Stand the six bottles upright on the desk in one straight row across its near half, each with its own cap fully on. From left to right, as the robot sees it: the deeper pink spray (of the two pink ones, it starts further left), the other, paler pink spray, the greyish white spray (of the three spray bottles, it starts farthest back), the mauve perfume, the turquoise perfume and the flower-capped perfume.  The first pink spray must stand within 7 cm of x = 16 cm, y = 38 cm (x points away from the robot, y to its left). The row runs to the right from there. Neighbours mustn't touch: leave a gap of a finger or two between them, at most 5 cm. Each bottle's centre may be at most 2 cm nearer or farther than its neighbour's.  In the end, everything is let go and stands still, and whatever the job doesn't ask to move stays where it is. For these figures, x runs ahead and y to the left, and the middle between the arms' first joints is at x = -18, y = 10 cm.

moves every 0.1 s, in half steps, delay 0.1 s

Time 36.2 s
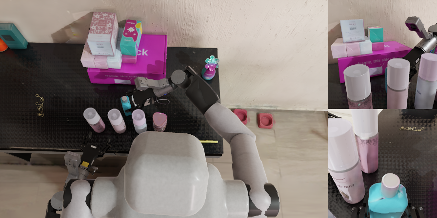C569 R462759351414544474471500596054e572724308 L443748315529524593595499470070e442693186

R507482502500500500493
R514464503
R542456516501506502490
R570458527501512502490
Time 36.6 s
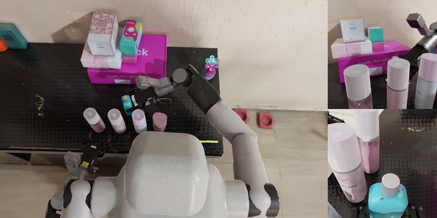C569 R464755351414544474472501596054e575723307 L443748315529524593595499470070e442693186

R602476532500516500490e589486481
R618490530500516500490e596484472
R629502519504518499490
R628498505503522501490
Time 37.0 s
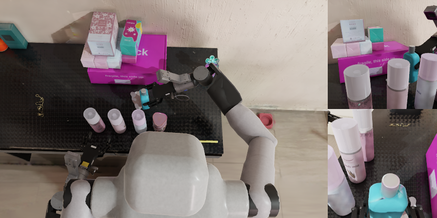C569 R488751357411544486484500599054e594721300 L443748315529524593595499470070e442693186

R623500481500522500490
R621502464499522498490
R600504432500524500490
R580504407500526500490
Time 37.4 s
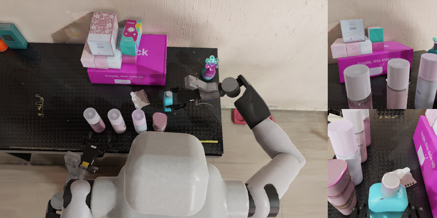C569 R511750352410543502502499600054e613718283 L443748315529524593595499470070e442693186

R548518390497518499490
R528528395497514497490
R511534427497508499490
R505538457
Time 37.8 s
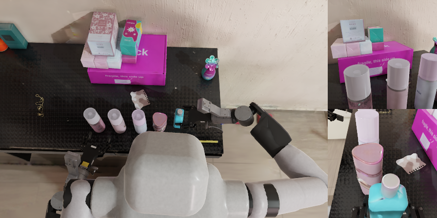C569 R518755333411544512513500599054e625710265 L443748315529524593595499470070e442693186

R502528484
R500520494498502501490
R500508500
hold
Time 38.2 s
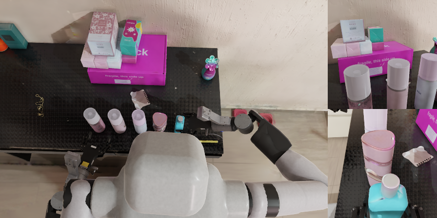C569 R518759331411544513514500599054e626710262 L443748315529524593595499470070e442693186

hold
hold
R500500500500500500517
R500500500500500500517
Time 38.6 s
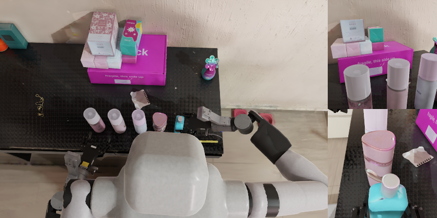C569 R518759331411544513514500599057e626710262 L443748315529524593595499470070e442693186

R500500500500500500513
hold
hold
hold
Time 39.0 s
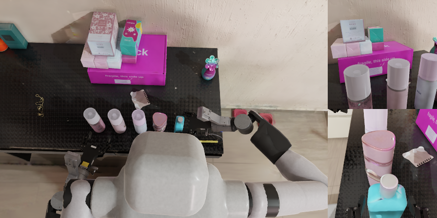C569 R518759331411544513514500599069e627709262 L443748315529524593595499470070e442693186

R519490499
R536482499
R565480518502504499500
R582480535501508497500
R583498573500514496500
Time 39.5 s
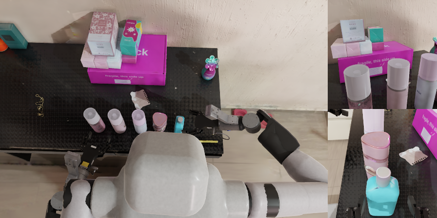C569 R527755333411543514516501599069e629704261 L443748315529524593595499470070e442693186

R574510600500516496500
R569510615501520497500
R569506619502520499500e473548532
R571504614502520499500e470546535
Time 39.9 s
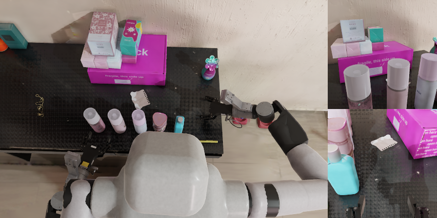C569 R542757352414545524527501596069e628706264 L443748315529524593595499470070e442693186

R573500613500520500500
R576500610500520500500
R577498612502520499500
R568500600501516497500
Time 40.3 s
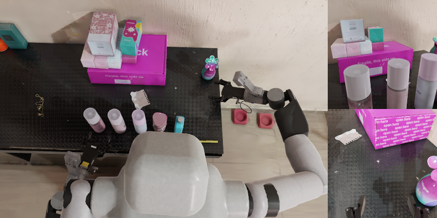C569 R558759374418546535540501592069e622713272 L443748315529524593595499470070e442693186

R561498592502516499500
R545496573500512500500
R533496554500508500500
R516494530
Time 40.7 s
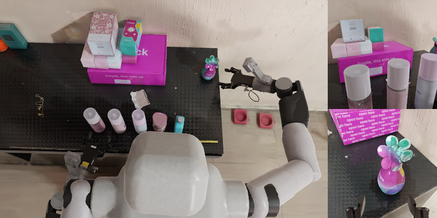C569 R569759390423547542548501588069e617714282 L443748315529524593595499470070e442693186

R504496511
hold
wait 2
R484510508
R468520517
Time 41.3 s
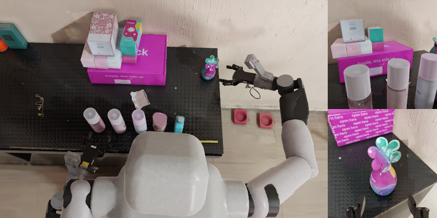C569 R570760393423547544549500587069e615715286 L443748315529524593595499470070e442693186

R446532527
R434538534
R439532530
R455522523
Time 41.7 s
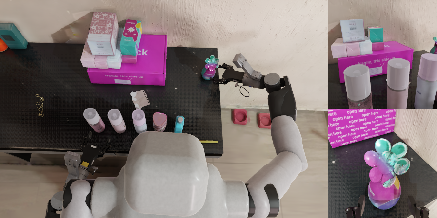C569 R558767398423547543549500587069e609718291 L443748315529524593595499470070e442693186

R474512516
R483508511
R492504507
R497500503
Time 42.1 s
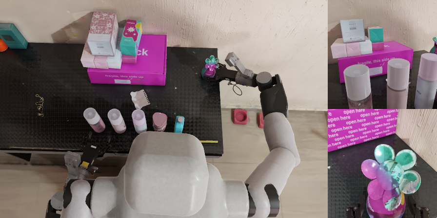C569 R554769401423547543549500587069e605719294 L443748315529524593595499470070e442693186

hold
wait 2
R501500502500502500493
R500500500500502500493
R501502497500500500486
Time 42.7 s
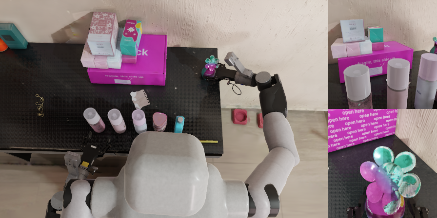C569 R554769401423547544549500587064e605719294 L443748315529524593595499470070e442693186

R504500499500500500486
R503500501500500500486
R503500501500500500493
R500500500500500500493
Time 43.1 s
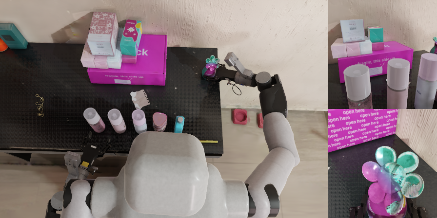C569 R554769401423547544549500587061e606719293 L443748315529524593595499470070e442693186

R498482494500500500493
R496464491
R491454460
R485458433
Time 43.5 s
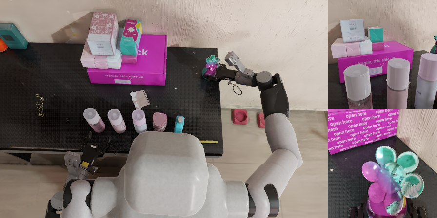C569 R554765399423547544550501587061e608719290 L443748315529524593595499470070e442693186

R479482399
R475498383
R472504371
R472504371e542478396
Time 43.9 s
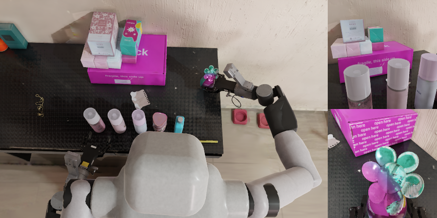C569 R549760377423546545550500586061e620716271 L443748315529524593595499470070e442693186

R472506371e538468402
R472506371498500501490
R472506370
R471508368
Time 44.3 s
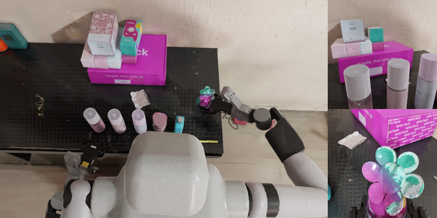C569 R544760356424546546551499586061e627708256 L443748315529524593595499470070e442693186

R474522381
R477532393e515444471
R486538430e502486476
R491536460
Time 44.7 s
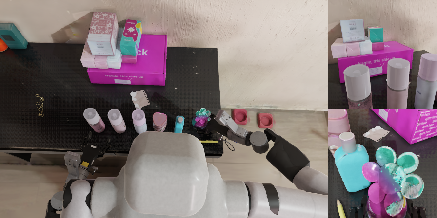C569 R539765333424547544550500587061e632696247 L443748315529524593595499470070e442693186

R496524489
R497516497
R497506503
R498502501
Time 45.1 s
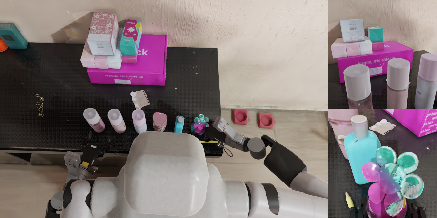C569 R539768332423547544550500587061e631698246 L443748315529524593595499470070e442693186

hold
hold
hold
R500500500500502500514
R502500499500502500510
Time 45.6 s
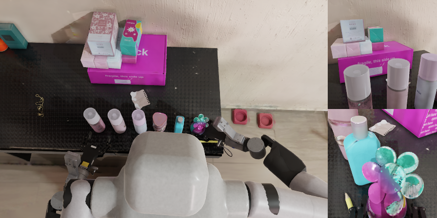C569 R539769332424546545551500586062e631698245 L443748315529524593595499470070e442693186

R501500497500500500508
hold
hold
hold
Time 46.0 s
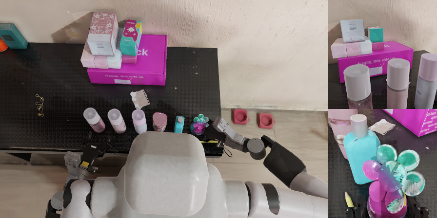C569 R539769332424547545551500586069e632695247 L443748315529524593595499470070e442693186

R511492494
R523486487
R540480476
R551478466
R549486449493494494500
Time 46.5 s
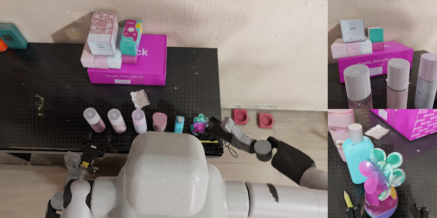C569 R546761331423542548553499585069e633678255 L443748315529524593595499470070e442693186

R560488445493494492500e469370580
R553482469498498494500
R539482483
R519490493
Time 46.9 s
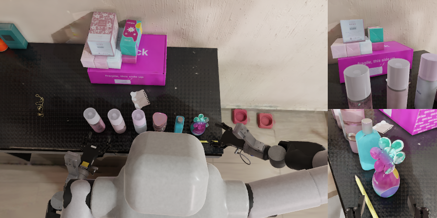C569 R555758322423546545550501586069e630657271 L443748315529524593595499470070e442693186

R508500499e502498489
Re505504485
hold
hold
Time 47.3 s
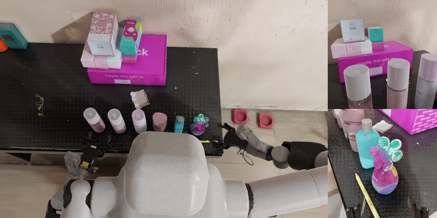C569 R556758322424546545551500586069e630655270 L443748315529524593595499470070e442693186

hold
hold
hold
hold
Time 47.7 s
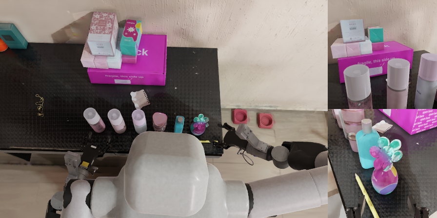C569 R556758322424547545551500586069e630655270 L443748315529524593595499470070e442693186

hold
hold
hold
hold
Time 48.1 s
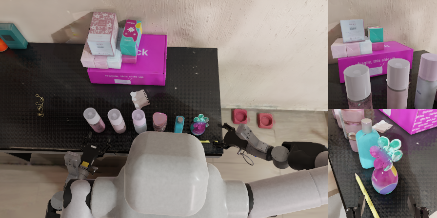C569 R556758322424547545551500586069e630655270 L443748315529524593595499470070e442693186

hold
hold
hold
hold
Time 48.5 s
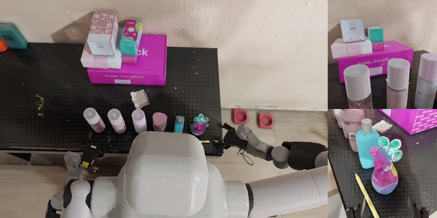C569 R556758322424547545551500586069e630655270 L443748315529524593595499470070e442693186

done
